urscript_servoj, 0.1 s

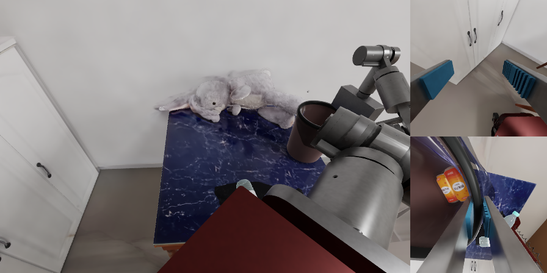R joints 96 -25 129 61 43 -111 -106, 35 -829 248, -1 1 -100, -86 51 1, 10. L joints -77 -90 106 -102 19 43 -23, 461 366 68, 75 -1 -66, 0 -100 1, 74. Torso joints 250. Base. Head -46 46. Camera 32 -55 784, 48 -51 -72, -72 -69 1
servoj([1.6753, -0.4438, 2.2428, 1.0578, 0.7516, -1.9402, -1.8423]) # right
rq_move(219) # right
servoj([-1.3423, -1.5642, 1.8421, -1.7729, 0.3376, 0.7419, -0.3964]) # left
rq_move(0) # left
set_torso([0.250])
set_base([0.000, 0.000, 0.0000])
set_head([-0.8006, 0.7983])

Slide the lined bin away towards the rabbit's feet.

servoj([1.8411, -0.3481, 1.9863, 0.8790, 0.8421, -1.8456, -1.8533]) # right
rq_move(255) # right
set_base([0.000, 0.000, 0.0017])
